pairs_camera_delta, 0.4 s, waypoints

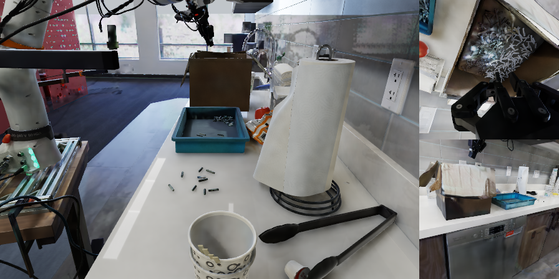R 1 -464 1248, 32 74 59, -45 -43 78, 25. Camera 380, 0 -92 -39

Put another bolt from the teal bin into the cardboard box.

position x=+7 y=+58 z=-98 rotation rx=+0.2 ry=+6.7 rz=+9.8 grip=+1
